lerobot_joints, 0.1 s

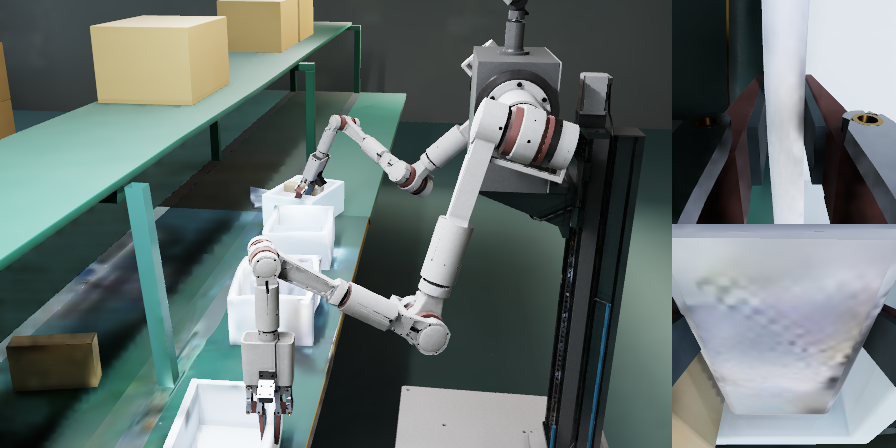R joints 136 -85 -36 -71 -20 82 143, 663 -673 82, 39 -14 -91, 29 96 -2, 75. L joints -105 -81 71 -104 -4 120 -77, 470 615 87, 1 1 -100, 99 10 1, 14. Torso joints 601. Base. Camera 203 1670 872, 13 -93 -34, -99 -14 0
{"right_j1.pos": 135.9, "right_j2.pos": -85.0, "right_j3.pos": -35.7, "right_j4.pos": -71.2, "right_j5.pos": -20.1, "right_j6.pos": 82.3, "right_j7.pos": 143.1, "right_grip.pos": 96, "left_j1.pos": -105.0, "left_j2.pos": -80.8, "left_j3.pos": 70.6, "left_j4.pos": -103.7, "left_j5.pos": -3.5, "left_j6.pos": 120.4, "left_j7.pos": -76.6, "left_grip.pos": 18, "t1.pos": 601.0, "forward.pos": 0.0, "left.pos": 0.0, "turn_left.pos": 0.0}

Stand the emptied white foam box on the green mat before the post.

{"right_j1.pos": 136.1, "right_j2.pos": -84.8, "right_j3.pos": -35.7, "right_j4.pos": -71.6, "right_j5.pos": -20.0, "right_j6.pos": 82.8, "right_j7.pos": 142.6, "right_grip.pos": 98, "left_j1.pos": -105.0, "left_j2.pos": -80.8, "left_j3.pos": 70.6, "left_j4.pos": -103.7, "left_j5.pos": -3.5, "left_j6.pos": 120.7, "left_j7.pos": -76.1, "left_grip.pos": 9, "t1.pos": 601.0, "forward.pos": 0.0, "left.pos": 0.0, "turn_left.pos": 0.0}
